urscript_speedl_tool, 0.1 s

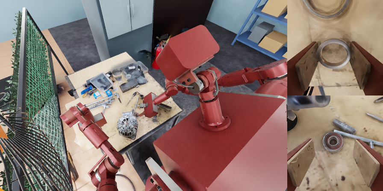R -21 795 435, -64 76 -3, -6 -1 100, 47. L -293 829 317, -1 100 0, 86 1 51, 35. Camera 851, 0 81 58, 100 0 0

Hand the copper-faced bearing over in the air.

speedl(in_tool([-0.022, -0.015, 0.078, -0.06, 0.01, -0.02]), a=5) # right
rq_move(95) # right
speedl(in_tool([0.006, 0.001, 0.004, 0.00, 0.00, 0.00]), a=5) # left
rq_move(255) # left
